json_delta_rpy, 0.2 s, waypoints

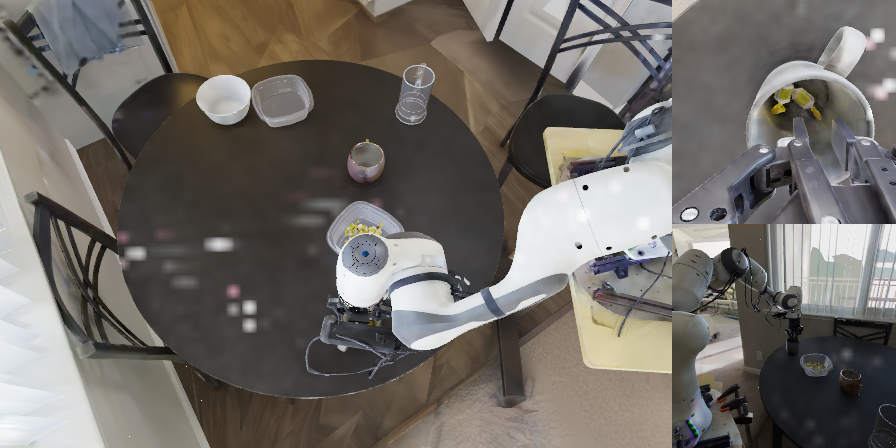R 656 290 108, 0 0 -100, 100 -8 0, 24. Camera 680 552 1053, 4 -46 -89, -100 -7 -1

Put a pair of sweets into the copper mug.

{"arm": {"position": {"x": -6.6, "y": -35.6, "z": 31.9}, "rotation": {"roll": 0.0, "pitch": -0.1, "yaw": 0.8}}}
